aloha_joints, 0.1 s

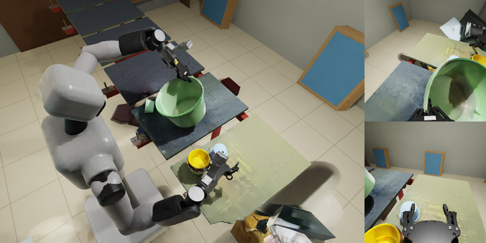R joints -5 9 33 -126 -2 47 49, 466 -316 150, 93 25 -28, 26 -97 -1, 70. L joints -91 50 79 -81 -58 45 -47, 566 124 219, 35 -64 -69, -88 -47 -1, 3. Camera 64 -540 992, 33 49 -81, 83 -56 1
[-1.582, 0.870, 1.381, -1.408, -1.011, 0.792, -0.824, 0.05, -0.085, 0.165, 0.575, -2.198, -0.042, 0.822, 0.862, 1.00]

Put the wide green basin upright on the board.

[-1.706, 0.822, 1.555, -1.384, -1.148, 0.882, -0.781, 0.00, -0.085, 0.165, 0.575, -2.198, -0.042, 0.822, 0.862, 1.00]
